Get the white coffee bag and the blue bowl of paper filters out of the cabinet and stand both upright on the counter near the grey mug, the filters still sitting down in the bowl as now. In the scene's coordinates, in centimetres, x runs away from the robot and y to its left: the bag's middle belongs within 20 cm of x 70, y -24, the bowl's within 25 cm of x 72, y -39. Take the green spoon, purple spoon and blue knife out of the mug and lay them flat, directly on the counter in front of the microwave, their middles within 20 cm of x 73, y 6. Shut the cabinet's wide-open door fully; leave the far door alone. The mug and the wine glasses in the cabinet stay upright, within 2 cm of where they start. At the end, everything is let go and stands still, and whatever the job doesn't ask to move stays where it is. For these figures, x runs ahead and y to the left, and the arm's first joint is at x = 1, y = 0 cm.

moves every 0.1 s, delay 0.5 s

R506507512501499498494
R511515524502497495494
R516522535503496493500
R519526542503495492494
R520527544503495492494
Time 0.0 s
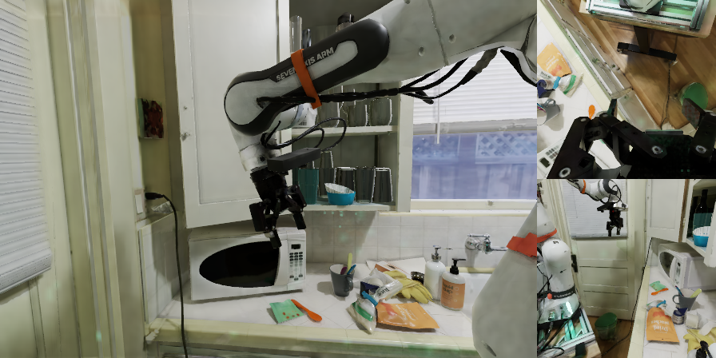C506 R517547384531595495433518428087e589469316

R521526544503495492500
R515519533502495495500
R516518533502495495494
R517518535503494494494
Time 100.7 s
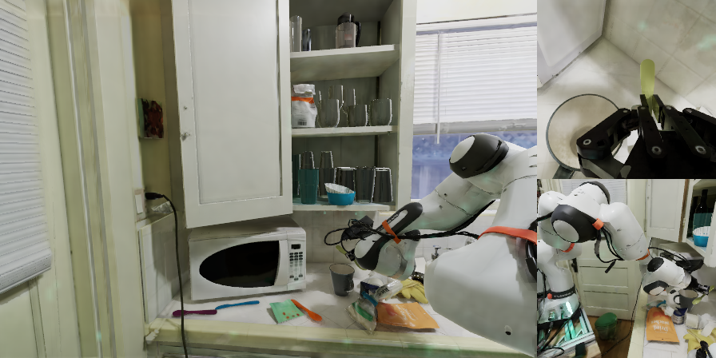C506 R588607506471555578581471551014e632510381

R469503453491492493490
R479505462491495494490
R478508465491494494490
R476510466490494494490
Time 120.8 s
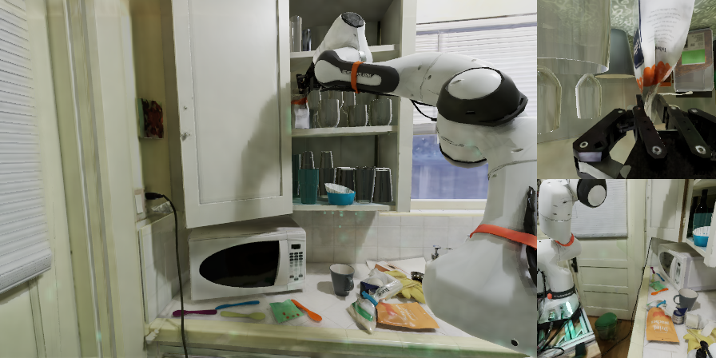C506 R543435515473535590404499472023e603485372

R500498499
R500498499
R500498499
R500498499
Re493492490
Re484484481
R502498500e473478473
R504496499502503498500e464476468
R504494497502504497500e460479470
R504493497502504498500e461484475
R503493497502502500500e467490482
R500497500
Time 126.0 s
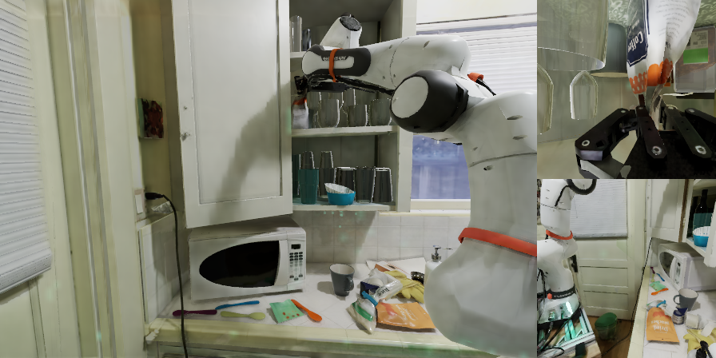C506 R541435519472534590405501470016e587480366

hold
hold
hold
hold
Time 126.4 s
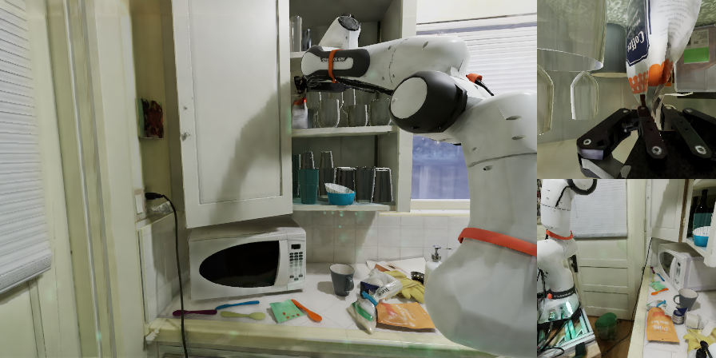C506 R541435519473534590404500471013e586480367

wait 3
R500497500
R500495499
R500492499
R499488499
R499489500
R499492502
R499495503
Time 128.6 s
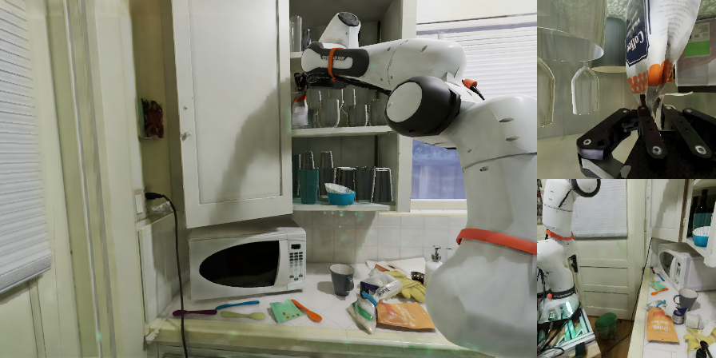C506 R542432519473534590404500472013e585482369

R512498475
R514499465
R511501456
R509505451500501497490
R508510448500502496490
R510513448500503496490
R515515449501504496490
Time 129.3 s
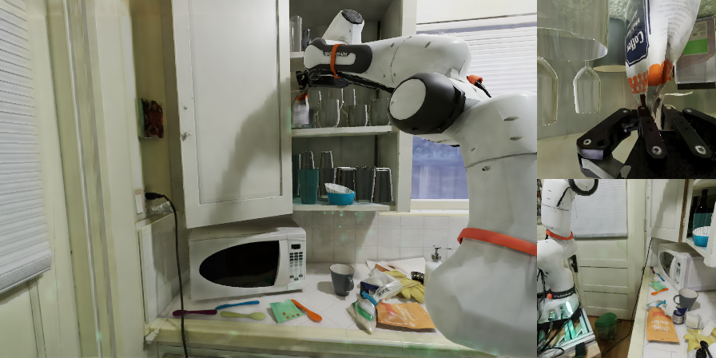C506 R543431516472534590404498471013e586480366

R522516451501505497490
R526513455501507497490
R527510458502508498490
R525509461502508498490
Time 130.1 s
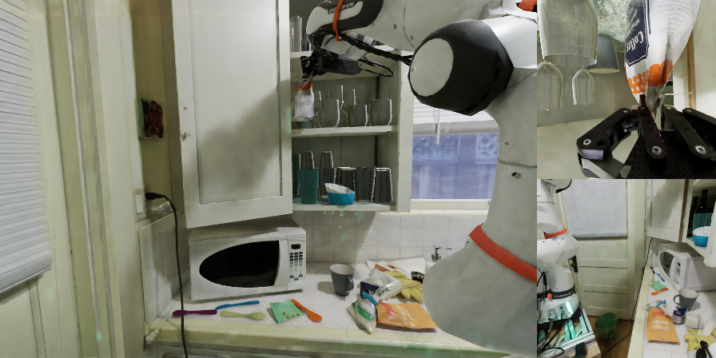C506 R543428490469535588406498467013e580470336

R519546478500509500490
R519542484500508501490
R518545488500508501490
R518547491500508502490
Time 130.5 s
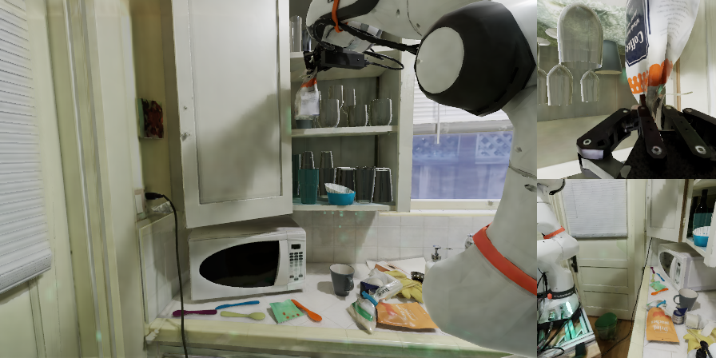C506 R545428480473535590404500472013e576470324

R518552493500508502490
R517542494501507502490
R516543495501507502490
R515544496501507502490
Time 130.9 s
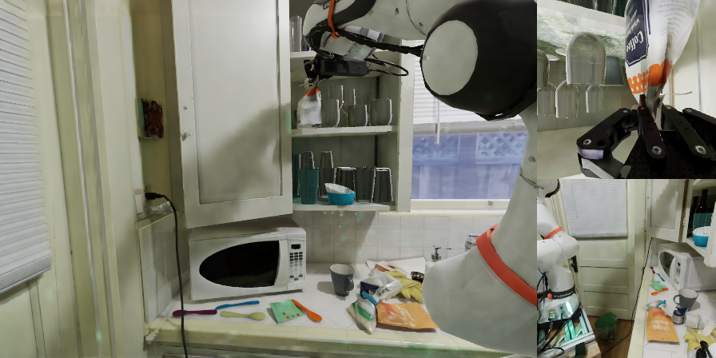C506 R545438475478538590403501476013e572471315

R514549497501507502490
R514540497502507502490
R515541497502507501490
R516543497501507501490
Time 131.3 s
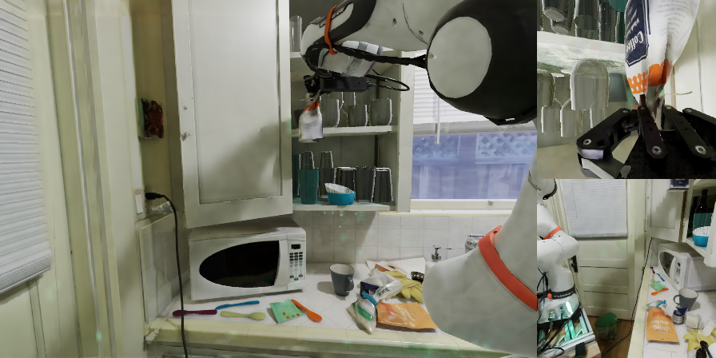C506 R546450475481540589402500479013e570472310

R516548497501507502490
R517539497501506502490
R517541497502506502490
R517542497502506501490
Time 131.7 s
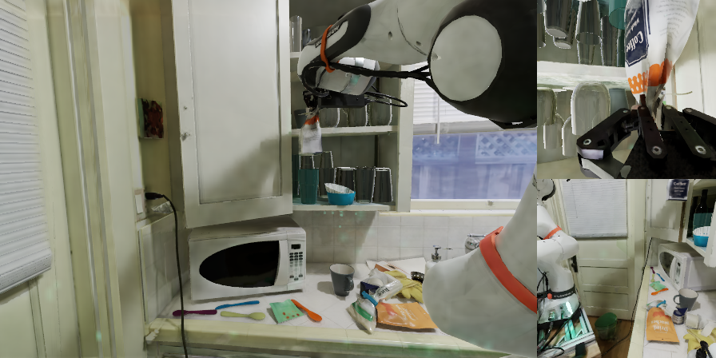C506 R546462475483542589402500481013e569473308

R517547497501506501490
R517539497501506501490
R517540498501506501490
R517541498502505502490
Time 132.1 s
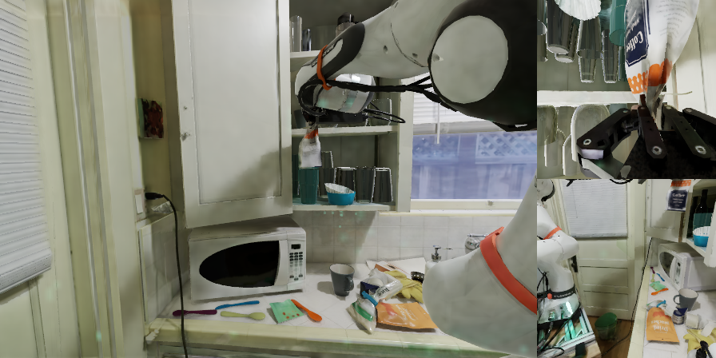C506 R545474476485544589401499483013e568473307

R517547499502505502490
R518539499502505501490
R518541499501505501490
R519542499501505501490
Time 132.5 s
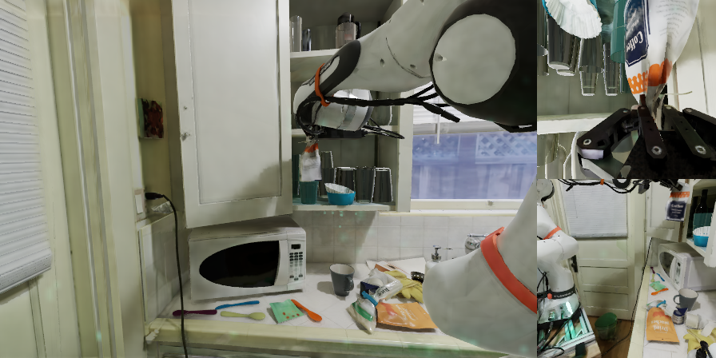C506 R546486476486545588401499485013e568473307

R518546498501504501490
R518537498502504500490
R519539497501504500490
R519541497501504500490
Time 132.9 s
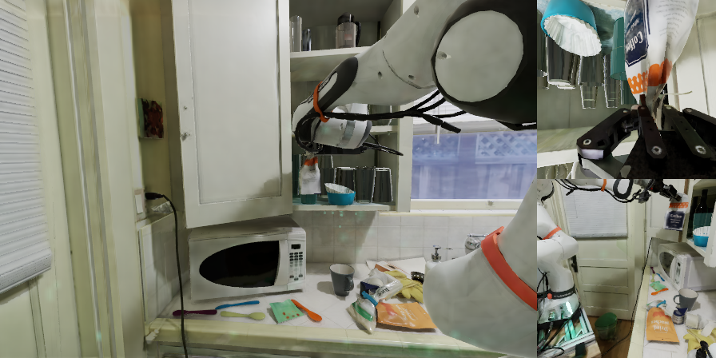C506 R545498476487546588401498486013e569473308

R520546496501504500490
R519538496502503499490
R520540496502503498490
R521541496501503498490
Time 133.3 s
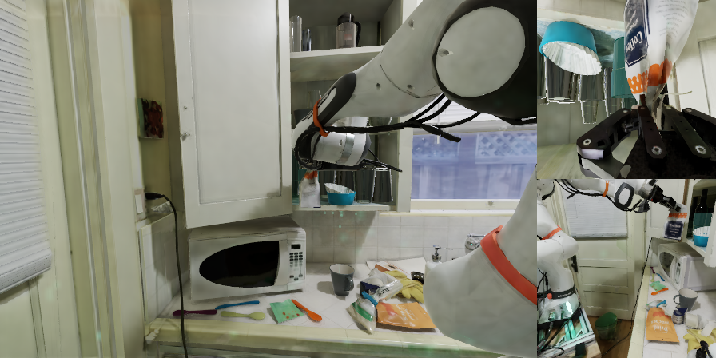C506 R545510476487548587401496487013e570472311

R523546495501503498490
R524536495501504498490
R524538495501504498490
R524539495502503498490
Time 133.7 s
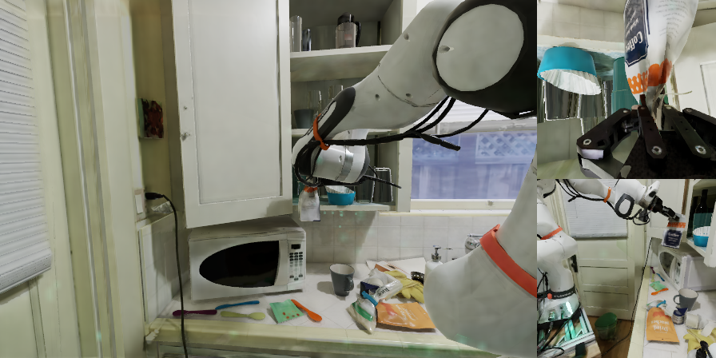C506 R545522476486549586401495487013e573471316

R524544494502503498490
R523536494502503497490
R524539494501502497490
R524539494501501497490
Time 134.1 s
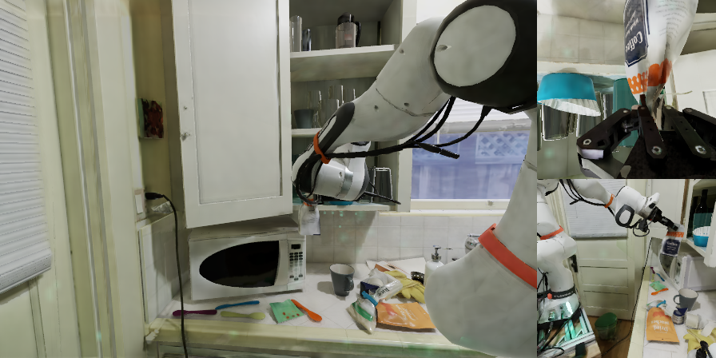C506 R545534476485551585401495486013e575470322

R525542493502501497490
R523534493502502498490
R522536492502502499490
R522536491502501499490
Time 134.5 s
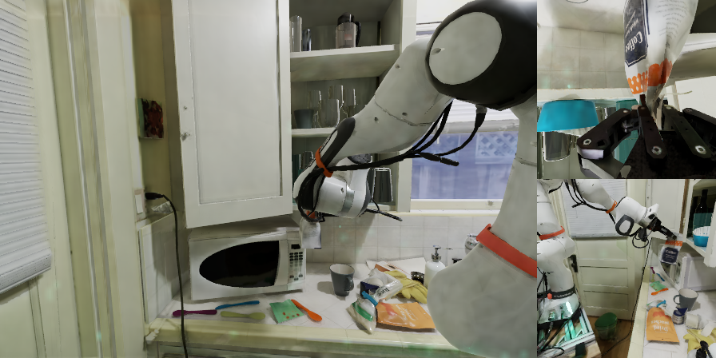C506 R546546475485552584401494486013e578469330

R523540490502500500490
R523532490
R524534490502500500490
R525532490502499500490
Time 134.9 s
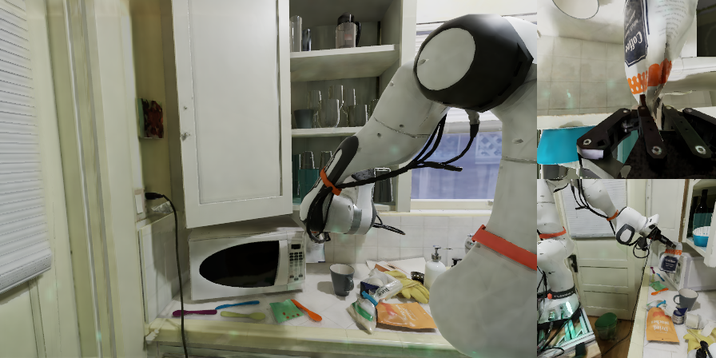C506 R547558475484553583401496484013e581470339

R526530489
R527527490502500500490
R525522490502500500490
R523516490503500501490
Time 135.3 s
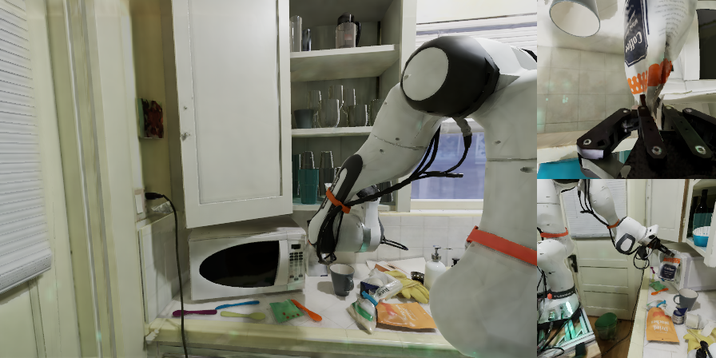C506 R549570474482554582402496481013e582473349

R522510490503500501490
R521507490503501501490
R520504490503501500490
R519502490503501500490
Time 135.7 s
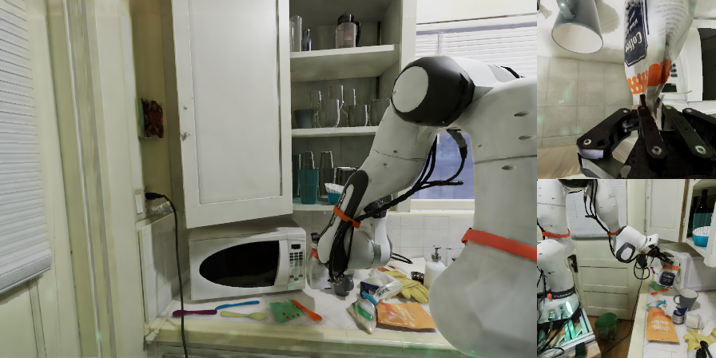C506 R551581473479555581403496478013e584476358

R519502490503501500490
R520501491503501500490
R520500491503502500490
R519497492503502500490
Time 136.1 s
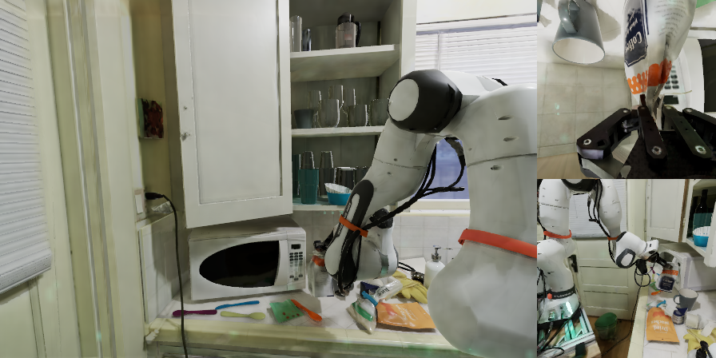C506 R552587472476554580403495475013e586478363

R518494492503503500490
R517492492503503500490
R517491493503503500490
R517491493503503500490
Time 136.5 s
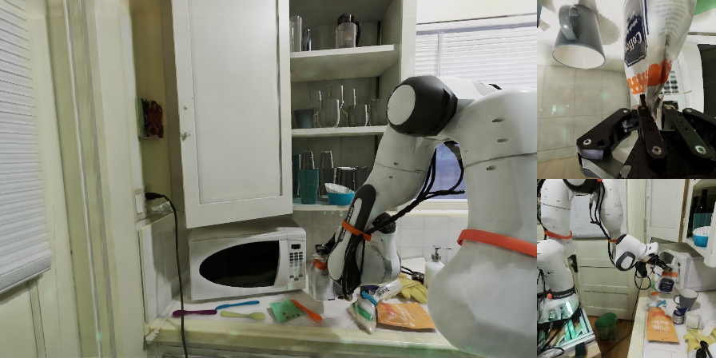C506 R553590472475554580404495473013e587480366

R516493492502502499490
R512495493
R506495494
R502495496
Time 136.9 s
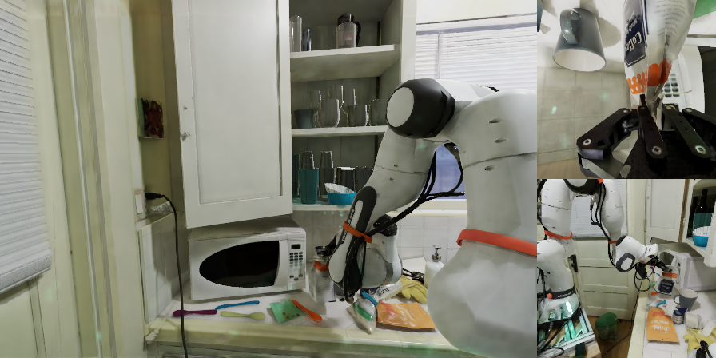C506 R553591471475554580404494473013e587481367

R499496498
R499498499
hold
R499502501
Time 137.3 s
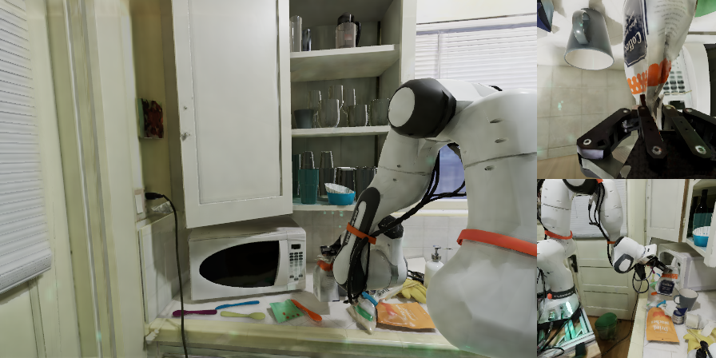C506 R558590470476553582403494476013e588480367

R499502501
R499502502
R499502502
R499502502
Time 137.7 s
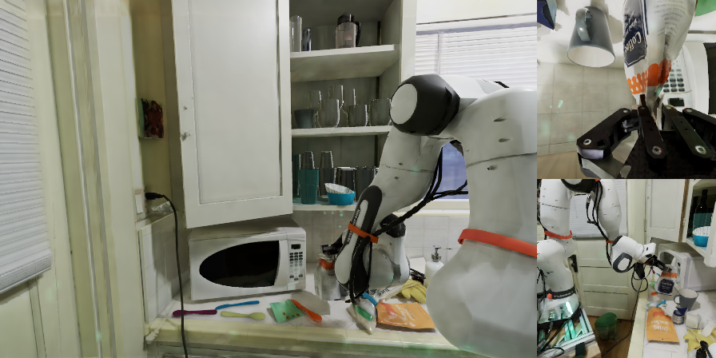C506 R558588469477552582403495475013e588479365

R499502502
R499502502
R499501502
R499500502
R499500502
R499500502
R499500502
hold
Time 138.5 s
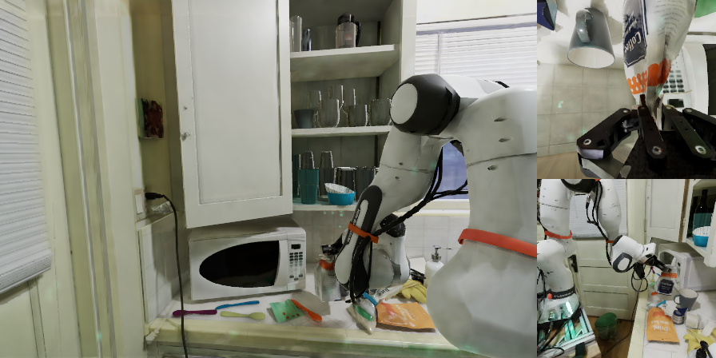C506 R558589469477553582403495475013e588479365

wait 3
R498503507500500502490
R497505514500501503490
R497507523501501504490
R497509528502501504490
R498510532502501504490
R499510534503500503490
R500510536504500502490
R502509537504500501490
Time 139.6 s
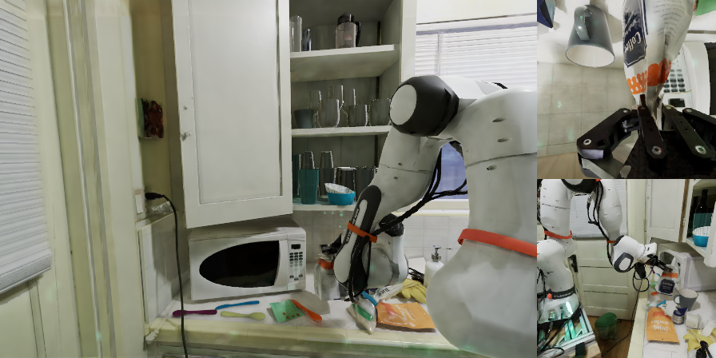C506 R557589471476552582403495475013e588480366

R503509537504500501490
R502509536504500501490
R502510536504500501490
R502511536504500501490
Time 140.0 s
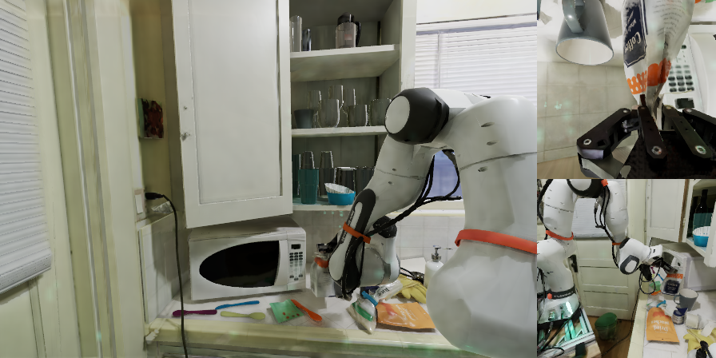C506 R556591479475551583403493475013e589484373

R502511536504500500490
R501511536504500500490
R501511536504500500490
R500511534505500500490
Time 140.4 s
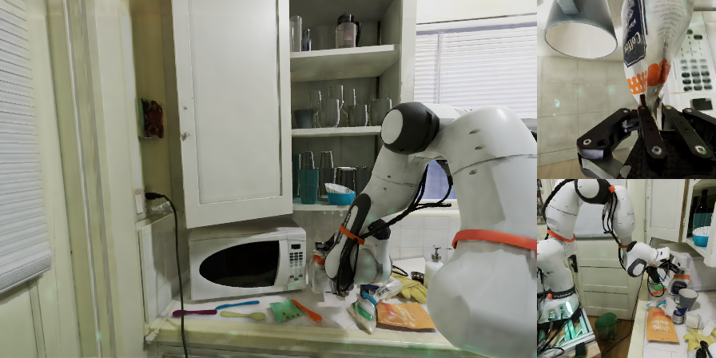C506 R556592489475548584403493475013e590489379

R500510525504500500490
R499511522505500500490
R499510519506500501490
R499508515507500501490
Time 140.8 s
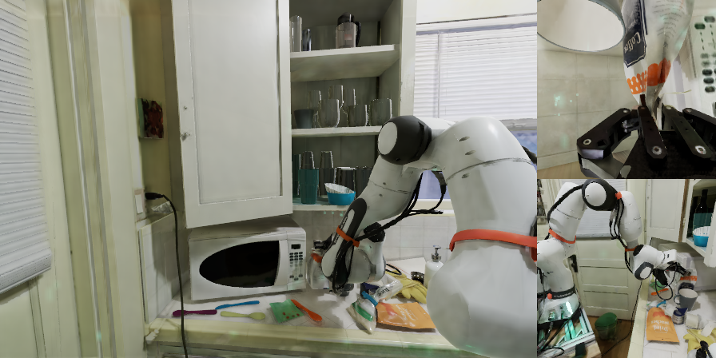C506 R557594499475545586403494475013e591495385

R500508513507500501490
R501508511507500501490
R501508509507500501490
R501506507507500500490
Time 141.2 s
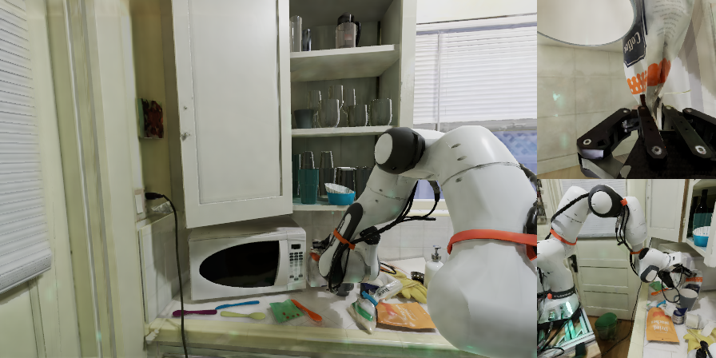C506 R557596506475542587403495475013e592501390

R501507504505500500490
R500507502504501501490
R500506501504501501490e504514508
R500506500504501501490e505513507
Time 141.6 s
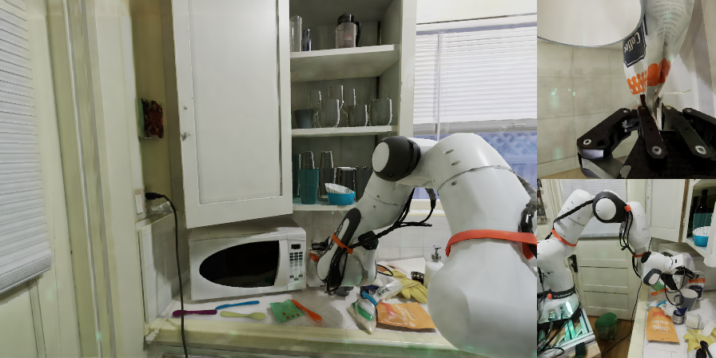C506 R556599510475539588403496475013e592506393

R501504500504501501490
R502502500503501501490
R504501500503501501490
R504501499502501502490
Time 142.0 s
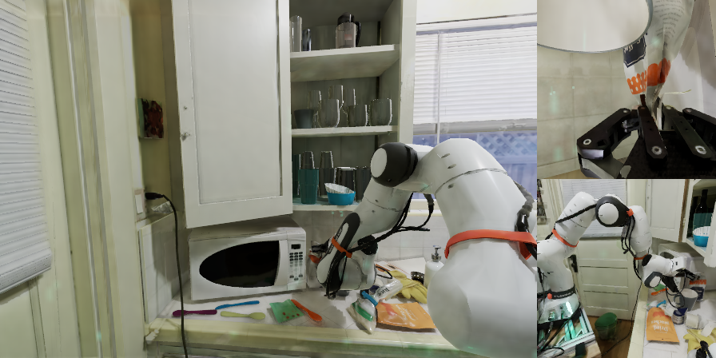C506 R556601511475538589403496474013e592509395

R504501499502502502490
R503501499502501502490
R502501499
R502501499
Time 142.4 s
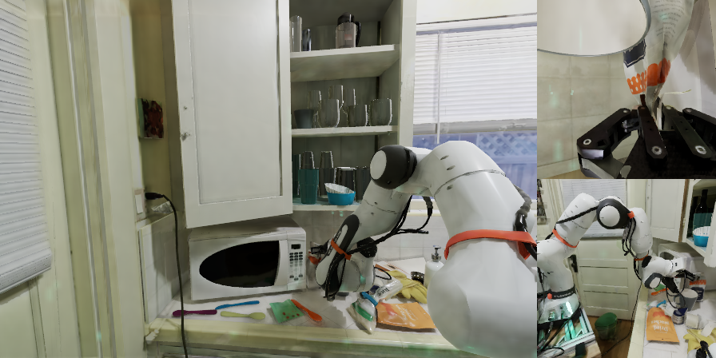C506 R555602511474537589404497473013e592510396

hold
hold
hold
hold
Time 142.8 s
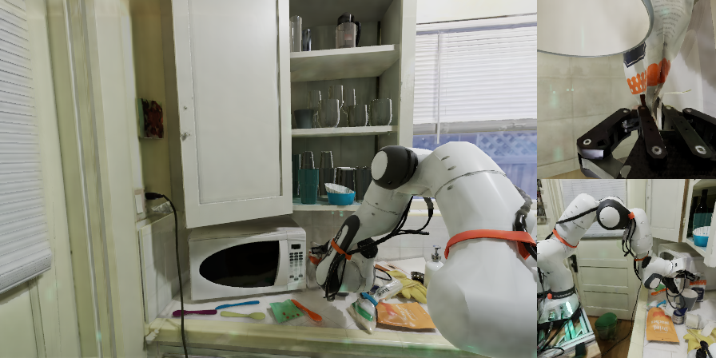C506 R556602511475536590403497474013e593511396

hold
R499500500500500500530
R499500500500500500530
R499500500500500500530
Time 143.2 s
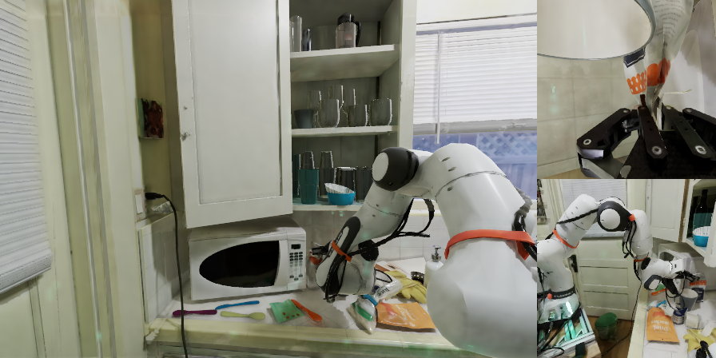C506 R557602511475534590403496475013e594512397

R499502499499500499521
R500504498499500499512
R500504498
R500504498
R500504498
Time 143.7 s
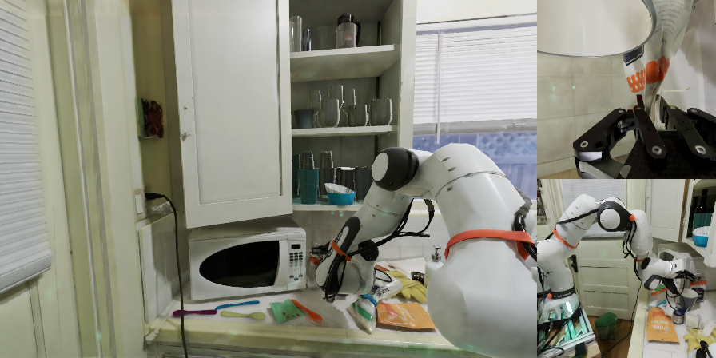C506 R557601512475534591403496475027e594512397

R500504498
R500503498
R500503498
R500502498
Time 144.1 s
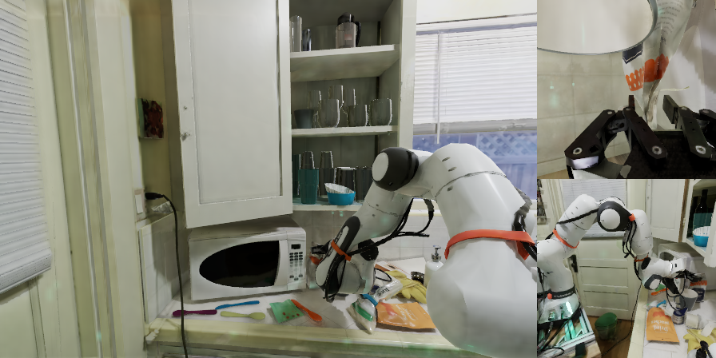C506 R556601512475533591403497474044e594512397

R501501499
R503495490
R504489480
R505483472
R507477466
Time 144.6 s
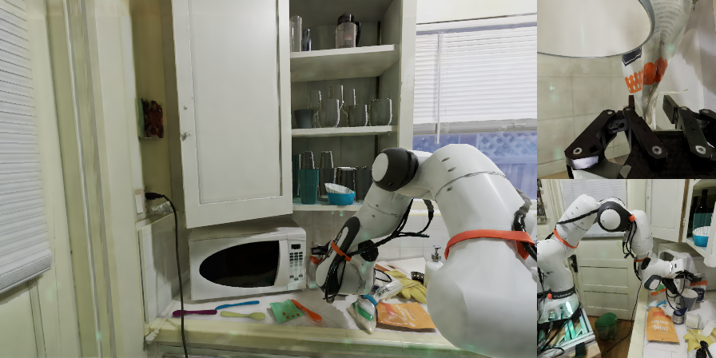C506 R556602511475534591403497474044e594512397

R512469464498501501500
R516463464496501502500
R522450461492503505500
R524440457489505507500
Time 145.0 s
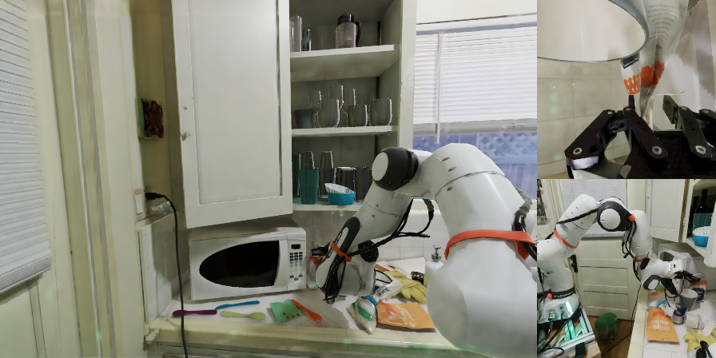C506 R556602509475534590403496474044e594511396

R522432455484507509500
R520427454480509510500
R517426454479513510500
R516427454479516508500
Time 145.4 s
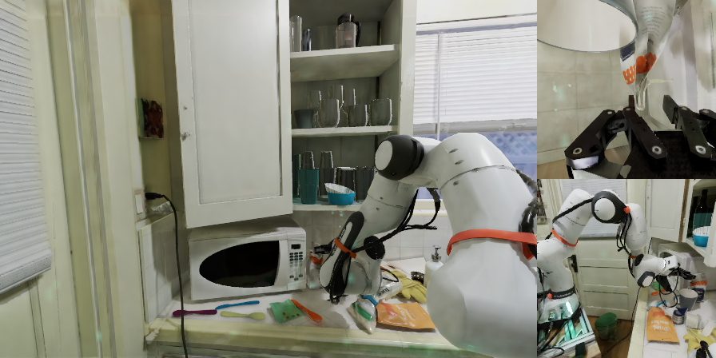C506 R558596502475535590403496475044e594502390

R513432455481520506500
R512436457483522505500
R512437462485524504500
R512435467486525505500
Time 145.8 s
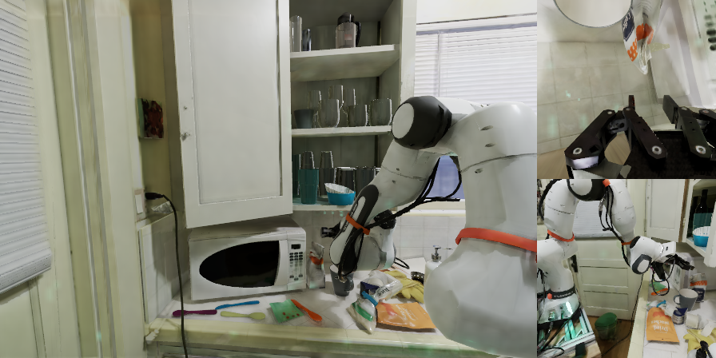C506 R564578495478544587403484484044e594485372

R515434473488526505500
R516433481490526506500
R518440490491526505500e492501468
R519449498491525505500e494501487
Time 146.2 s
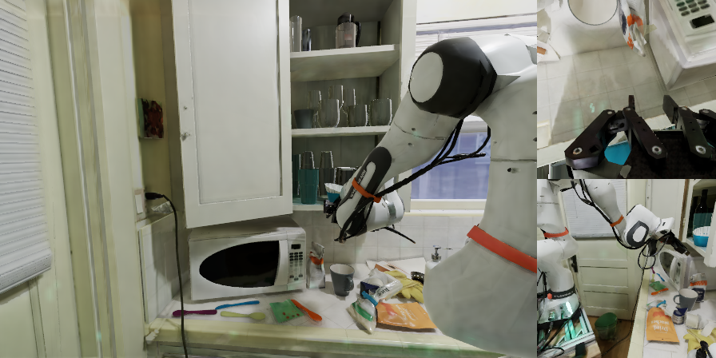C506 R567558486489559580403475505044e586471343

R523461507491524504500
R528470516492524503500
R528480520493521502500
R524489522495517501500
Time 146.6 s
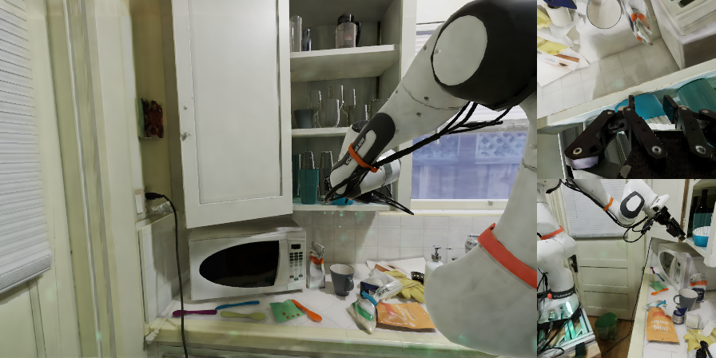C506 R572539478506568573409473532044e580469323

R518495522496512500500
R515497519497510500500
R513497517497509499500
R512496515497508499500
